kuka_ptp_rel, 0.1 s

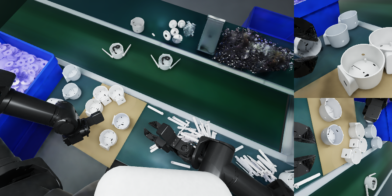R joints -31 -45 66 -136 -49 51 -10, 277 70 153, 26 70 -67, 94 -35 0, 26. L joints 76 113 15 -128 95 37 81, 230 487 93, 40 62 -68, -57 -42 -71, 33. Camera 174 39 897, 30 11 -95, 34 -94 0

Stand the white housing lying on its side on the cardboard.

R: GRIP(26.0)
L: PTP_REL {A1 3.11, A2 3.14, A3 0.68, A4 3.70, A5 2.10, A6 0.41, A7 1.83}
L: GRIP(33.4)
